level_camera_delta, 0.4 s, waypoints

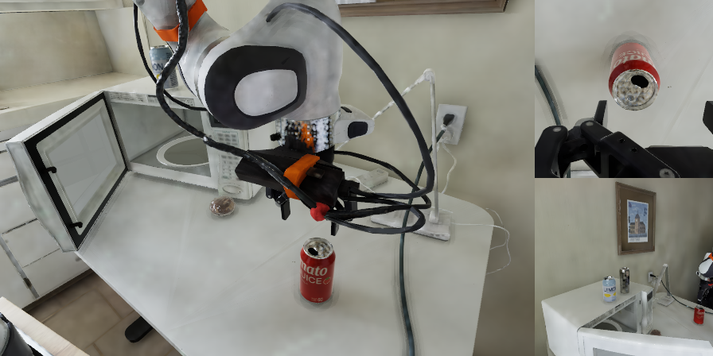R 59 329 405, 6 99 9, -86 0 51, 88. Camera 504, -2 49 87, 100 5 0

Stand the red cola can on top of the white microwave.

R514523493502501499501
